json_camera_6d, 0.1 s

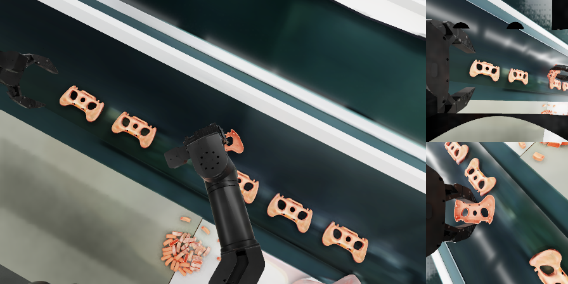R 20 8 1014, 20 8 98, -40 -90 16, 61. L -510 -165 985, 39 24 89, -29 95 -12, 102. Camera 1050, 0 -14 -99
{"right": {"position": [0.020, 0.008, 1.014], "rotation": [-0.895, 0.421, 0.145, -0.400, -0.903, 0.156], "gripper": 0.061}, "left": {"position": [-0.510, -0.165, 0.985], "rotation": [0.871, 0.212, -0.443, -0.294, 0.948, -0.124], "gripper": 0.102}}

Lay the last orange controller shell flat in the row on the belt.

{"right": {"position": [0.021, 0.005, 1.003], "rotation": [-0.895, 0.421, 0.150, -0.399, -0.904, 0.154], "gripper": 0.035}, "left": {"position": [-0.510, -0.165, 0.985], "rotation": [0.871, 0.213, -0.443, -0.294, 0.948, -0.123], "gripper": 0.101}}
